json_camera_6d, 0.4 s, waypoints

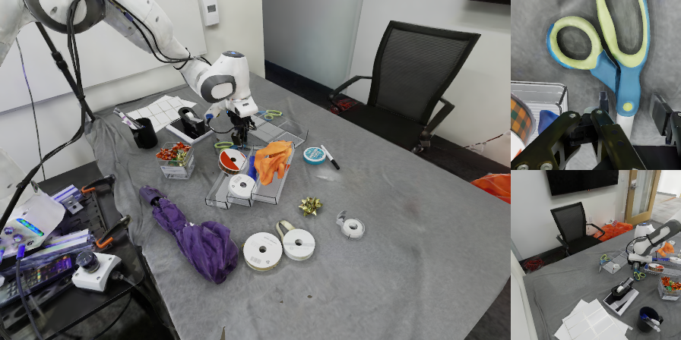R -49 -99 1023, 5 74 67, 30 -65 69, 44. Camera 629, -6 -73 -68
{"arm": {"position": [-0.049, -0.099, 1.023], "rotation": [-0.953, -0.166, 0.253, 0.298, -0.654, 0.695], "gripper": 0.044}}

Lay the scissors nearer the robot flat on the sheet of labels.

{"arm": {"position": [-0.049, -0.097, 1.023], "rotation": [-0.957, -0.149, 0.248, 0.283, -0.658, 0.698], "gripper": 0.044}}
